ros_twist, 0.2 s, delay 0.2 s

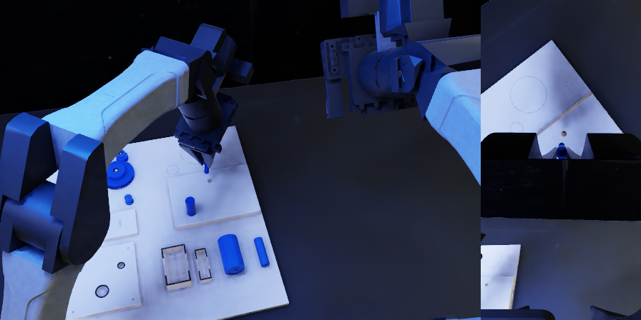R 337 -247 228, 74 2 -68, 2 -100 0, 74. L 393 -25 77, 27 -19 -94, -57 -82 0, 10. Camera -122 5 725, 61 -11 -78, -18 -98 0

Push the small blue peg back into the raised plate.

right_twist: {linear: {x: 0.000, y: 0.000, z: 0.000}, angular: {x: 0.00, y: 0.00, z: 0.00}}
right_gripper: {position: 0.074}
left_twist: {linear: {x: 0.000, y: 0.000, z: 0.000}, angular: {x: 0.00, y: 0.00, z: 0.00}}
left_gripper: {position: 0.000}
